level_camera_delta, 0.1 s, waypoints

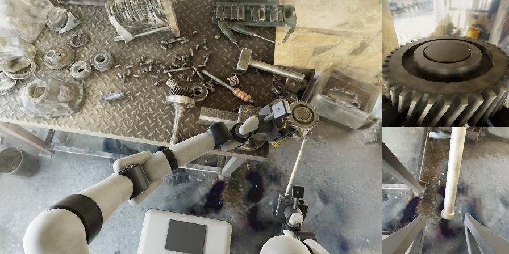R 378 1134 118, 8 76 65, 99 -1 -10, 44. L 319 794 308, 98 15 13, 14 -5 -99, 52. Camera 1000, 0 94 34, 100 0 0

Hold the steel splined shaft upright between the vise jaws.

R500501498500500500501 L510469500507501492460
